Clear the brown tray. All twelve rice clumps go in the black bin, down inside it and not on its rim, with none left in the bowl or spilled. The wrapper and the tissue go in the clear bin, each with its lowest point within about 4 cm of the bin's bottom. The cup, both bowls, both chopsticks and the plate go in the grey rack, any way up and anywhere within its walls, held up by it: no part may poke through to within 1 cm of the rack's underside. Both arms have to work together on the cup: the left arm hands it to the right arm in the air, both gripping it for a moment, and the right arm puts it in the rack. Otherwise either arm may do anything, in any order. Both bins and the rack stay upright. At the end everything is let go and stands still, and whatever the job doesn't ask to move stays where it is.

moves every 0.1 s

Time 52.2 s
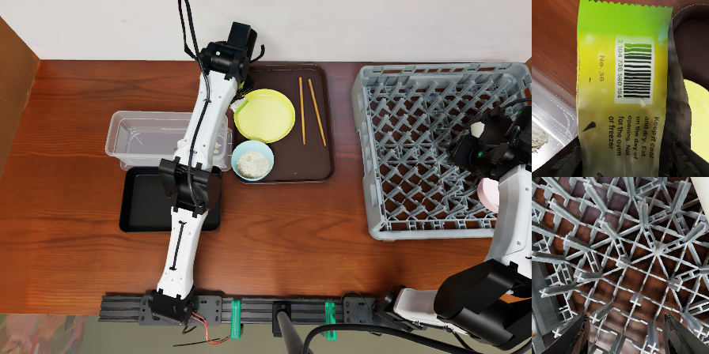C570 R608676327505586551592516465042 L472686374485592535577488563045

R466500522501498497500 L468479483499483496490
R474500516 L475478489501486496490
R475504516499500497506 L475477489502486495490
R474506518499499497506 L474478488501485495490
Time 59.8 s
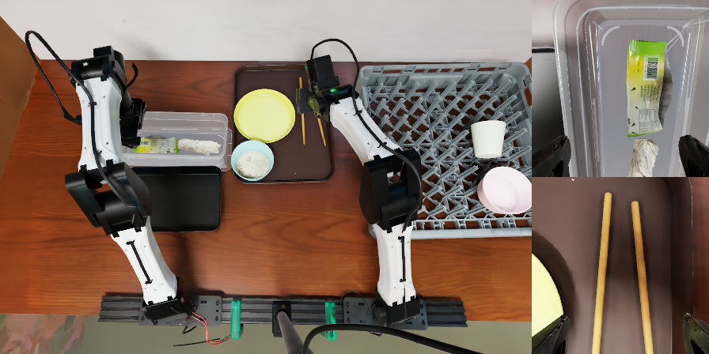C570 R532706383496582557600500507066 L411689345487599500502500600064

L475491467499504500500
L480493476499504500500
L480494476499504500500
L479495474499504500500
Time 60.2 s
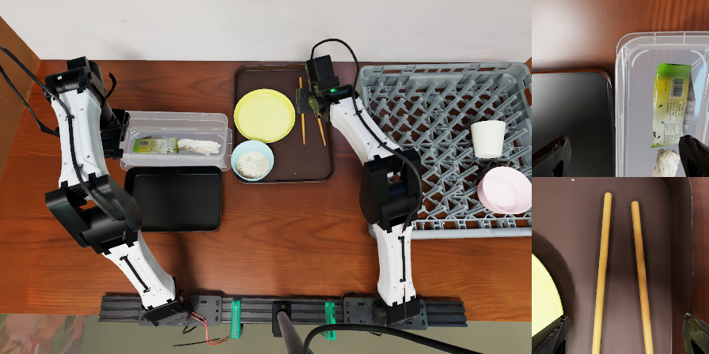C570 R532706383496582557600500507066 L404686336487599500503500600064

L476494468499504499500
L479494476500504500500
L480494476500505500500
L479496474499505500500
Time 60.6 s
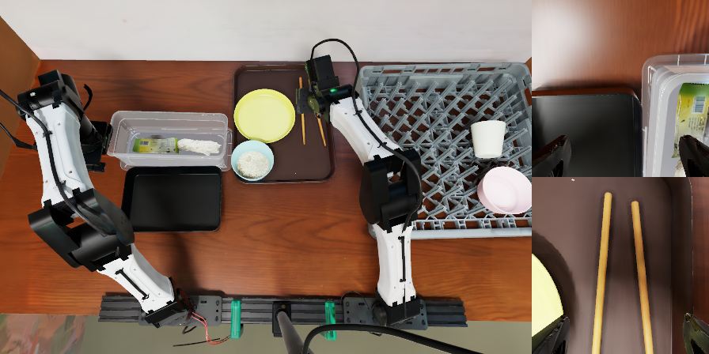C570 R532706383496582557600500507066 L396684326487599501503499600064

L476496469498505499500
L480497476499504500500
L481497476499505500500
L479497474499505499500
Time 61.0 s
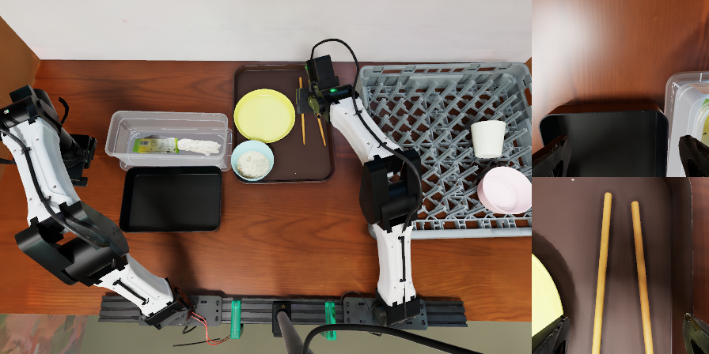C570 R532706383496582557600500507066 L389682317488599501504500600064

L475496469499505499500
L480498475499504500500
R499506504 L482499476499505500500
R499512508 L479499474499505499500
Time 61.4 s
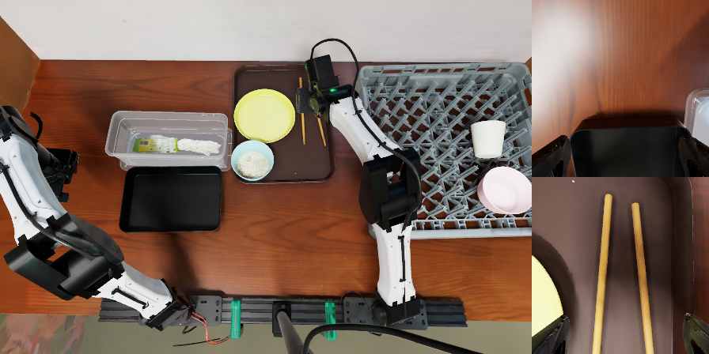C570 R532707384496582557600500507066 L381680308487599501504500600064

R499518510498500500500 L475498469499505499500
R500515507 L480499475499505499500
R499515507 L482499476499506499500
R499516508 L480500473500506499500
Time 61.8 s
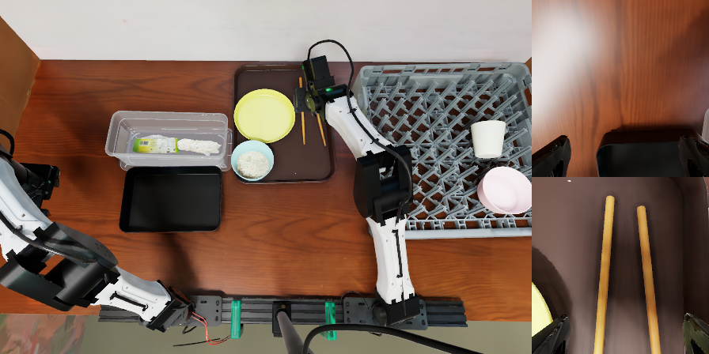C570 R530712388496582557600500507066 L374679299488599501505500600064

R499519510 L476501468499505499500
R500517506 L482501476499505500500
R500517506497499500500 L484503481500505500500
R500515508 L485505483500505499500
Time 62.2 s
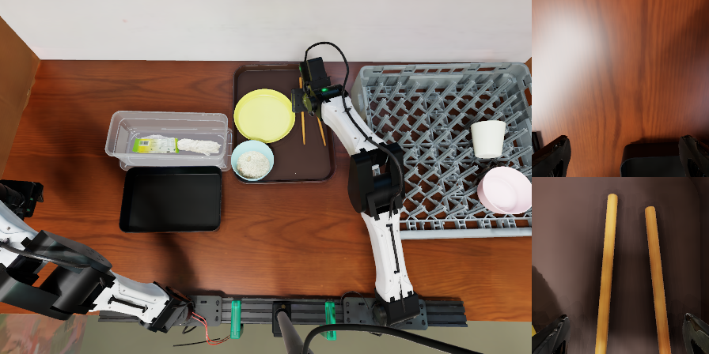C570 R529717391496583556600500508066 L367679290487599501506499600064

R501514508 L485506482500504499500
R503512503 L490506489499504499500
R504508499 L496506496499504499500
R504504498 L499505500499504498500
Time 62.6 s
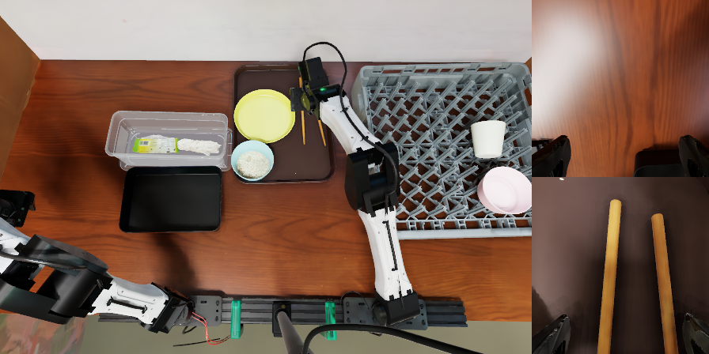C570 R529720393495582556600500508066 L364679286487599501507500600064

R504503497 L499505501499503498500
R504503498 L499504501
R503503497 L499505500
R503503498498500499460 L499504500
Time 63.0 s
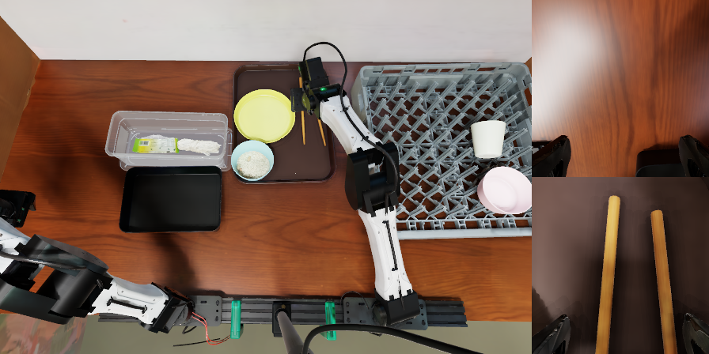C570 R529720393496583555600500508056 L364679286487599501509500600064

R502502499499500500460 L499504500
R502501500500500500460 L499504500
R501500500500500500473 L499504501
R501501500500500500487 L499502501
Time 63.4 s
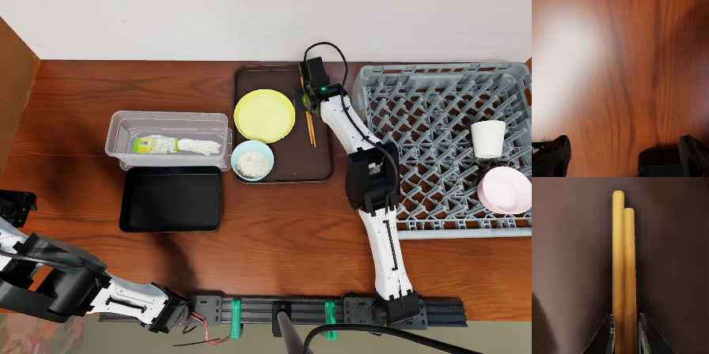C570 R530721392496584555600500508014 L364680286488599501510500600064

R500500500500500500487
R500500500500500500487
R499495502501500500490
R499491503502500500490
R498491503
R499488504503500501490
R498484504503500501490
R498482505503500501490
R498479505504500501490
R498481505504500501490
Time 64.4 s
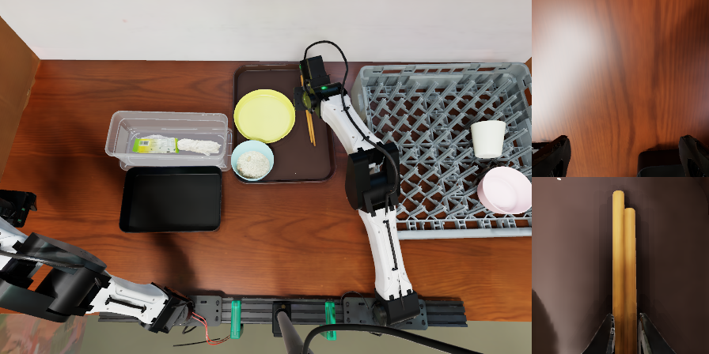C570 R529719393495583555600500508014 L364680286488599501510500600064

R499481502501500500490
R499479501499500499490
R499479503
R498489504
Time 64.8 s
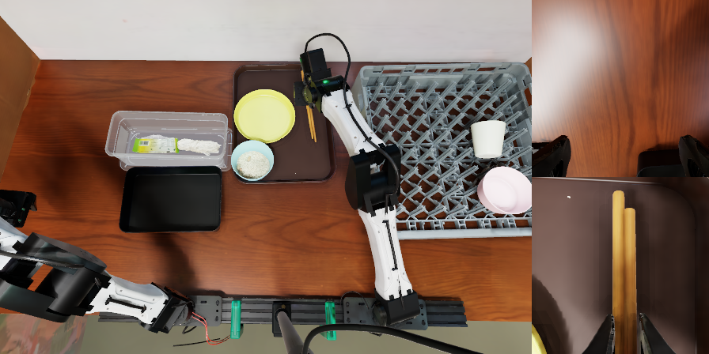C570 R529714394495583555600500508014 L364680286488599501510500600064

hold
hold
hold
hold
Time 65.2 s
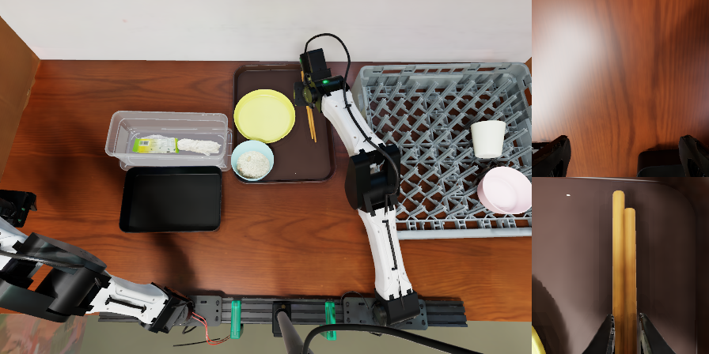C570 R529714393496584555600500508014 L364680286488599501510500600064

hold
R499498501
hold
hold
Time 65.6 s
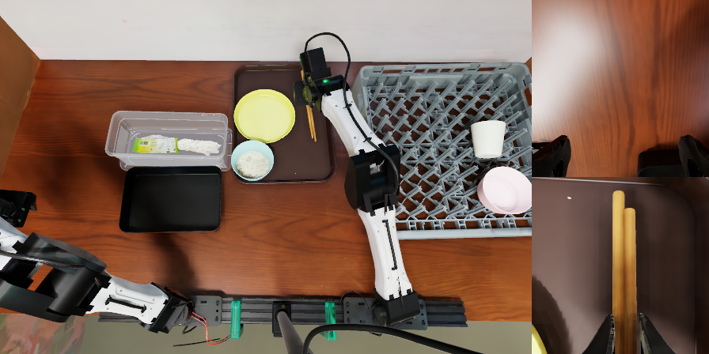C570 R529714394496583555600500508014 L364680286488599501510500600064

hold
hold
R503486498
R507472496
R519456490
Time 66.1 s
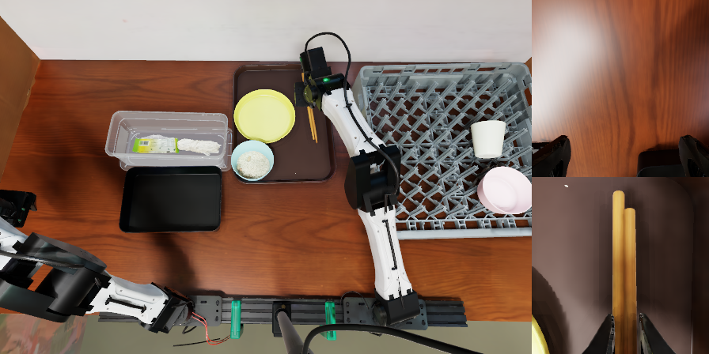C570 R530714391497586552600499509014 L364680286488599501510500600064

R533442487503501502490
R541436483505502502490
R542436483506502502490
R537448482505501501490
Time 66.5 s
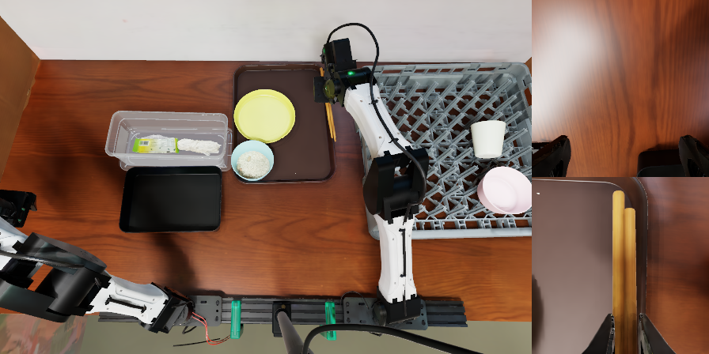C570 R543700386498585552600499506014 L364680286488599501510500600064

R522466486503500501490
R522474484
R527474481
R534468478503500502490
